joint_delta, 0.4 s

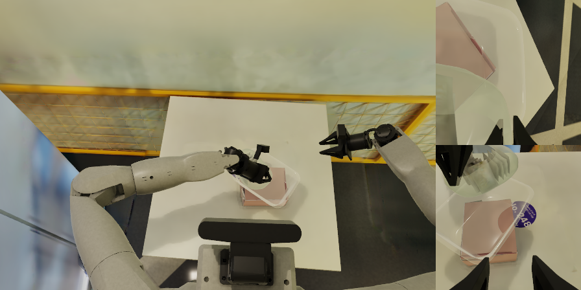R joints -62 -71 77 89 -52 1 65, 569 -307 321, 5 85 -53, 100 -7 -1, 34. L joints 68 37 -92 -105 128 36 -24, 473 -114 244, -3 -68 -74, -49 -63 60, 8. Camera 10 39 1391, 46 3 -89, 3 -100 -2

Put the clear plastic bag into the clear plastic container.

R500500500500500500500501 L441443551513541393386493
